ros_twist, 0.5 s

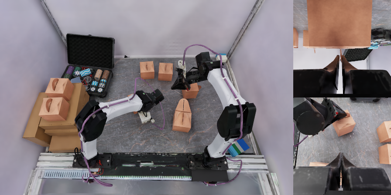R 334 -120 232, 0 89 -45, 100 -2 -3, 0. L 339 73 127, 55 26 -80, -41 91 2, 4. Camera -139 -8 952, 50 3 -87, 2 -100 -2

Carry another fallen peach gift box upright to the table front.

right_twist: {linear: {x: 0.000, y: 0.000, z: 0.000}, angular: {x: 0.00, y: 0.00, z: 0.00}}
right_gripper: {position: 0.000}
left_twist: {linear: {x: 0.000, y: -0.001, z: -0.032}, angular: {x: 0.03, y: -0.02, z: -0.02}}
left_gripper: {position: 0.000}
